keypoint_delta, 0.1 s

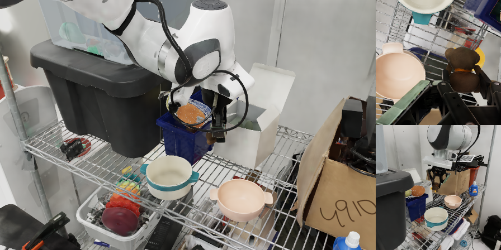R 85 500 722, 12 98 17, 11 -19 98, 40. Camera 672, 0 55 83, 100 0 0

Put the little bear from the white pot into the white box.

R513481511525487547521499470
